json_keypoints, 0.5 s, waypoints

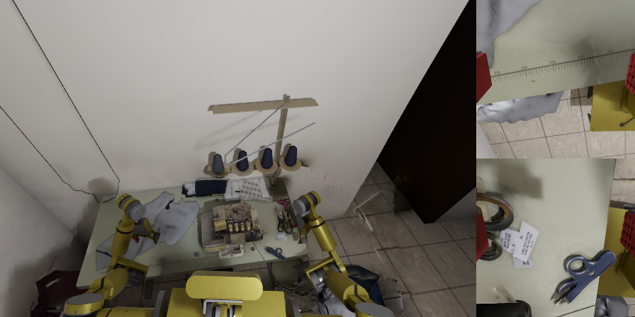R 494 -335 99, 0 2 -100, -99 -17 -1, 83. L 402 435 165, -2 1 -100, -3 -100 -1, 83. Camera -104 -35 1294, 70 2 -72, 3 -100 0
{"right": {"points": [494.2, -337.9, 218.7, 545.2, -326.5, 99.0, 443.6, -343.5, 98.5]}, "left": {"points": [404.4, 433.2, 284.7, 400.3, 383.2, 164.2, 403.5, 486.1, 165.4]}}

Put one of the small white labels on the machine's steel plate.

{"right": {"points": [517.0, -297.7, 180.9, 563.6, -318.3, 60.6, 469.3, -276.8, 61.1]}, "left": {"points": [404.3, 433.2, 284.9, 400.4, 383.1, 164.4, 403.6, 486.1, 165.5]}}
